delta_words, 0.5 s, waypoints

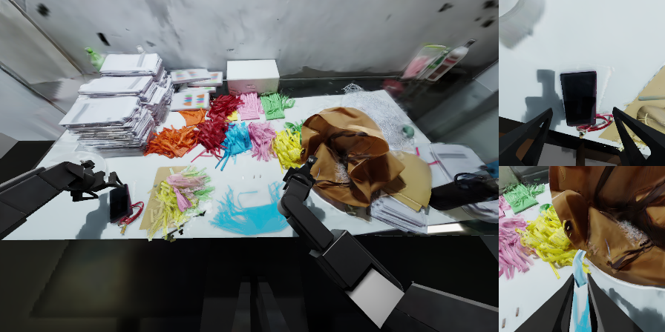R 219 531 266, 41 61 67, 84 3 -54, 19. L -599 570 199, 2 100 0, 88 -1 47, 99. Base. Camera 641, 0 87 49, 100 0 0

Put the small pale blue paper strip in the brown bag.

R right 103 down 31 away 9 tipnear 2 cw 13 tipleft 1 close 4 L left 1 up 1 away 3 tipaway 0 open 1 B500500500
